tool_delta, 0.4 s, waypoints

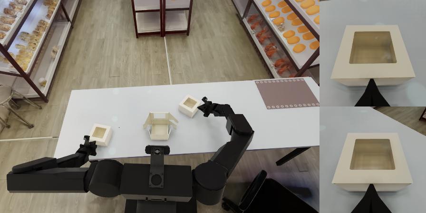R 264 1154 768, -66 56 49, 60 0 80, 0. L -447 1160 507, 17 55 82, 98 -1 -20, 0. Camera 1240, -1 83 56, 100 2 0

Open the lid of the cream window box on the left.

R504501496499500500500 L508501498500500501500
